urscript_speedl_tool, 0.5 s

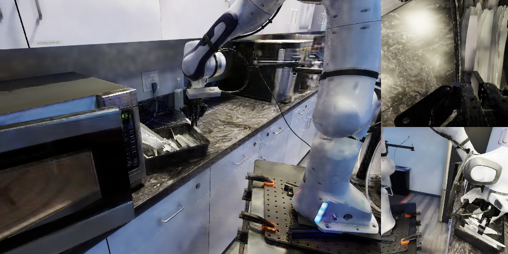R 12 389 905, -1 100 -2, -94 -1 -35, 10. Camera 497, 0 41 91, 100 1 0

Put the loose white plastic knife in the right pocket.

speedl(in_tool([0.031, 0.058, 0.058, 0.00, -0.01, -0.10]), a=5)
rq_move(255)
